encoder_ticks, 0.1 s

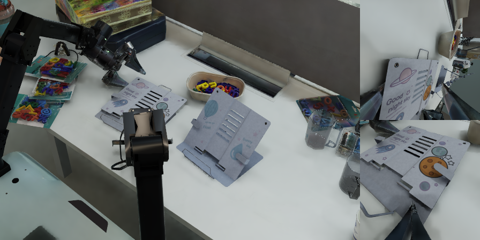R joints 47 116 52 33 5 3, 355 54 12, 64 55 -53, 65 -76 -1, 0. L joints 8 130 95 -28 49 -28, 511 224 44, 36 -73 -59, 22 -55 81, 87. Camera -370 -648 1054, 57 44 -70, 62 -79 1
2583,3364,2636,2422,2109,2081,0,2141,3531,3127,1724,2610,1726,87

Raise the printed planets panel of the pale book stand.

2583,3366,2633,2405,2110,2080,0,2132,3505,3122,1712,2608,1806,87
